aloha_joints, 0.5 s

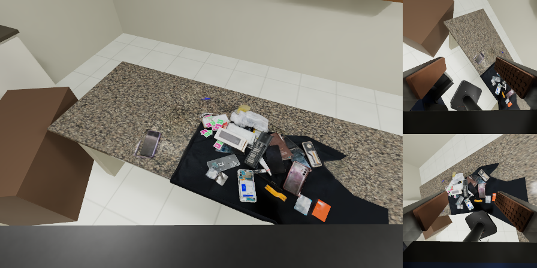R joints 95 -63 -152 -71 -146 -100, 250 -514 619, 54 10 -84, -53 -73 -43, 75. L joints -98 -64 -143 98 -148 136, 252 526 623, 59 -1 -81, 46 -81 35, 75. Torso joints 298. Base. Camera 25 -2 914, 59 0 -81, 0 -100 0
[-1.708, -1.122, -2.489, 1.714, -2.588, 2.369, 1.00, 1.666, -1.105, -2.656, -1.234, -2.548, -1.739, 0.99, 0.298, 0.000, 0.000, 0.000]

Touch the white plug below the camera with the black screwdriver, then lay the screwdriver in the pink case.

[-1.708, -1.122, -2.489, 1.714, -2.588, 2.369, 1.00, 1.666, -1.105, -2.656, -1.234, -2.548, -1.739, 0.99, 0.298, 0.023, 0.010, 0.043]
